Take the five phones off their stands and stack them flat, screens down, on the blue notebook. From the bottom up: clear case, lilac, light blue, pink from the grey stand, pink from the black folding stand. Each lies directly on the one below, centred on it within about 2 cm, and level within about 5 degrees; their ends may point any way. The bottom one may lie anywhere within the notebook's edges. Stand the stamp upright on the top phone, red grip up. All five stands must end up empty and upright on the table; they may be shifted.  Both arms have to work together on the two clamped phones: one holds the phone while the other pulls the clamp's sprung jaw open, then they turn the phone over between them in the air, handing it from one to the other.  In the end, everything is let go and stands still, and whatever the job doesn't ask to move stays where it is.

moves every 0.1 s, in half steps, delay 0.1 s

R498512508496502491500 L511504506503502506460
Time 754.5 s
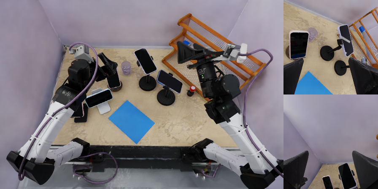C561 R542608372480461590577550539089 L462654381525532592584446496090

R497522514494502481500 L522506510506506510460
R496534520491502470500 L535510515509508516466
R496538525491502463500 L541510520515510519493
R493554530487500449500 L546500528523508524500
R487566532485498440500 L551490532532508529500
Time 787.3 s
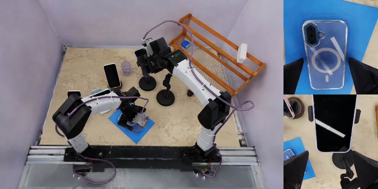C561 R512681396467576557587500550089 L489734340537590476447499415089

L496456507513496489500
L498438517519492481500
L504420527523486474500
L518412555526474464500
L531414574526464457500
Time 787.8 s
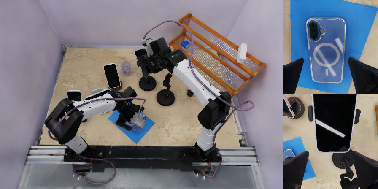C561 R512681396467576557587500550089 L488728341544588483449509414090

L534426584520456454500
L536432588515454451500
L534434592512454449500
L534430596513456448500
L531424599514458446500
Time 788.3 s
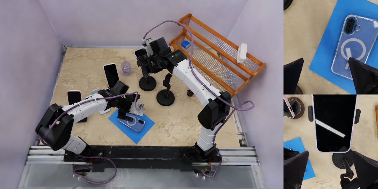C561 R512681396467576557587500550089 L490721356562578506476526407090

L528418599515458444500
L519410599515460442500
L513404601515462442500
L505398599516464441500
L499390598517466439500
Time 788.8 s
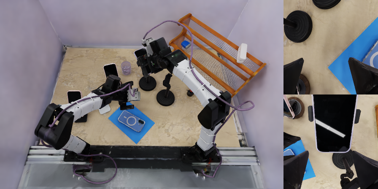C561 R512681396467576557587500550089 L490714372575560528508533406090

L490388590520468438500
L483384586520472438500
L473378579524474440500
L466372575526476439500
L462380561525480445500
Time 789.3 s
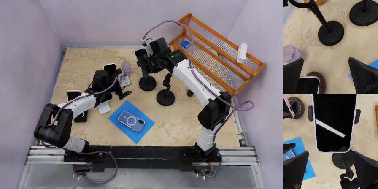C561 R512681396467576557587500550089 L484702388581533549538533414090

L461388551523484449500
L489404549520494459500
L516418550518502467500
L530438541513506475500
L531436540514506483500
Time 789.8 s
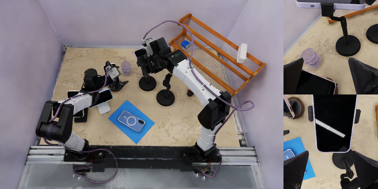C561 R512681396467576557587500550089 L478694397580512558553528420090

L526424528518504485500
L521424520518504487500
L517432514516504491500
L514440512514502492500
L513442514514502492500
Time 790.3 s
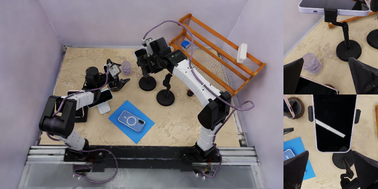C561 R512681396467575557587500550089 L480692400582509557553527420090

L513444514513502493500
L509450512513500493500
L508466507507500495500
L502486501
L500494500
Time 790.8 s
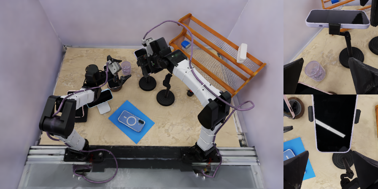C561 R512681396467575557587500550089 L481685402583503556553530421090

L497496501
L497496501
L497496501
L497496501
hold
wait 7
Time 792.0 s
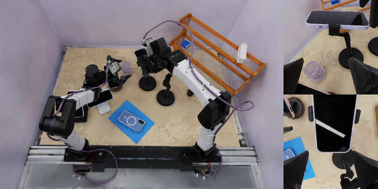C561 R512681396467575557587500550089 L482685402583503556553529421090

hold
hold
hold
R505504503495500497500 L524500502496504498460
R510508507489502494500 L549496502496510495460
R508510511489502494500 L561498508496512495466
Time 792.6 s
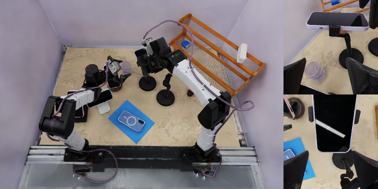C561 R512680396467575557587500550089 L483683402583501556553530421066

R508522507489502494500 L564512517493512496494
R512534500488502493500 L553532524491508500500
R514532496488502493500 L545536527490506501500
R513530498489502494500 L535532519493504501500
R511534501488502493500 L532528517493504501500
